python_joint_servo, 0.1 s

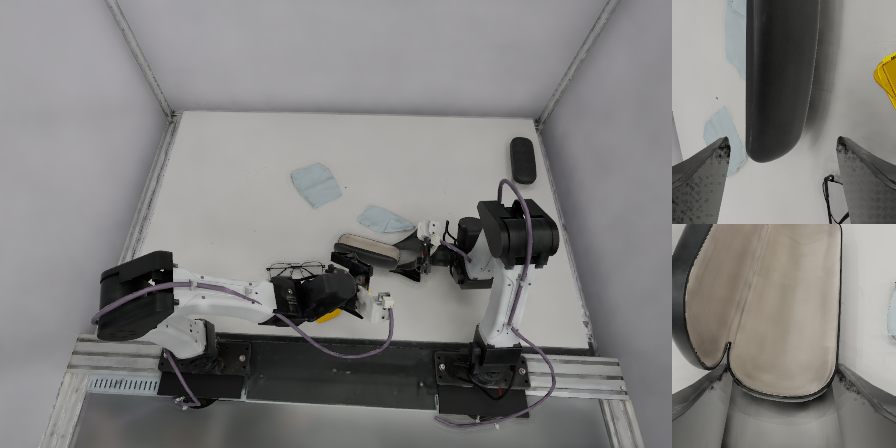R joints 5 118 23 64 -77 -30, 264 -124 17, 12 99 -12, 99 -12 0, 60. L joints -75 84 37 9 -25 48, 188 -18 101, 59 -58 -57, -65 8 -76, 66. Camera -182 -12 960, 49 4 -87, 5 -100 -2
right.servo_j([0.086, 2.065, 0.401, 1.126, -1.349, -0.518])
right.gripper.move(0.060)
left.servo_j([-1.310, 1.460, 0.654, 0.159, -0.428, 0.844])
left.gripper.move(0.066)

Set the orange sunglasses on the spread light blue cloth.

right.servo_j([0.085, 2.084, 0.394, 1.161, -1.342, -0.495])
right.gripper.move(0.055)
left.servo_j([-1.297, 1.451, 0.765, -0.106, -0.391, 0.565])
left.gripper.move(0.064)
